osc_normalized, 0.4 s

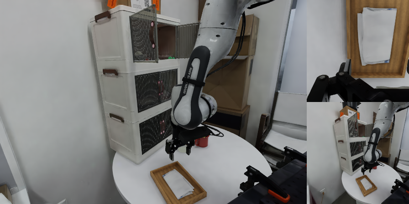R 489 137 147, 2 1 -100, 5 100 1, 85. Camera 18 498 600, 85 -43 -29, -47 -88 -6

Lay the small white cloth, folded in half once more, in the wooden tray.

[-0.002, 0.004, 0.014, 0.000, -0.003, 0.008, -1.00]
